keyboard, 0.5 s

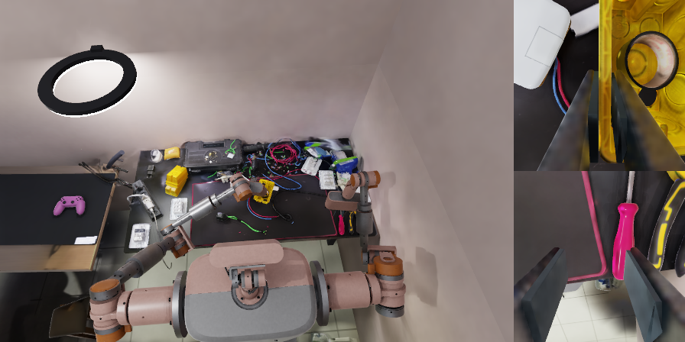R 354 1250 583, 0 100 0, 100 0 -9, 36. L -18 1249 689, 25 93 29, 95 -17 -28, 6. Camera 1353, -1 84 55, 100 1 0

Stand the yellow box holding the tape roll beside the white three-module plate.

R> x1 L> a93 r15 s30 e16 x6
